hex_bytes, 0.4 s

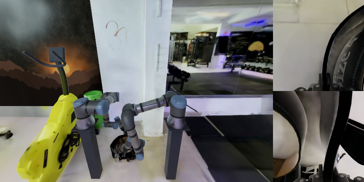R -183 1109 891, -36 92 13, -5 12 -99, 18. L -155 1122 1208, 46 88 -10, -4 -10 -99, 9. Camera 1212, -1 34 94, 100 2 0

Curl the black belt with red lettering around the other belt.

7A47F4828800800800FFF800800800800800800FFA
